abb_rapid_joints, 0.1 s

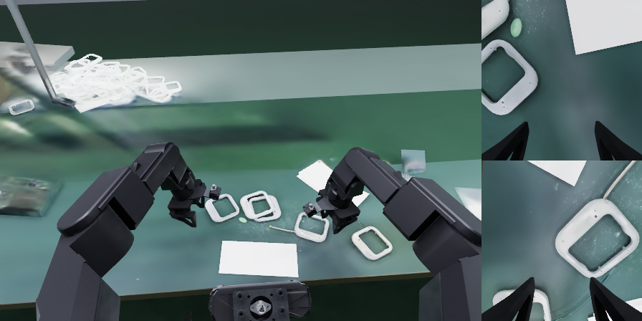R joints -62 31 59 -56 -4 89 27, 503 -257 71, -4 9 -100, 95 32 -1, 54. L joints 69 -11 -66 34 -8 -83 -3, 557 113 76, -8 -27 -96, -95 32 -1, 66. Camera -46 25 858, 72 -5 -69, -7 -100 -1
T_ROB_R: MoveAbsJ [-61.7,31.0,59.0,-56.1,-4.1,89.4,26.7], vmax, fine, tool0;
T_ROB_R: g_MoveTo 54.1;
T_ROB_L: MoveAbsJ [69.5,-10.7,-65.6,34.4,-8.4,-83.4,-2.7], vmax, fine, tool0;
T_ROB_L: g_MoveTo 65.6;

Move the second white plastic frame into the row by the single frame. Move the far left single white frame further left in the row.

T_ROB_R: MoveAbsJ [-65.8,31.1,68.9,-61.5,13.0,87.3,7.4], vmax, fine, tool0;
T_ROB_R: g_MoveTo 47.4;
T_ROB_L: MoveAbsJ [74.3,-7.1,-82.0,32.5,-18.7,-79.9,15.6], vmax, fine, tool0;
T_ROB_L: g_MoveTo 60.2;
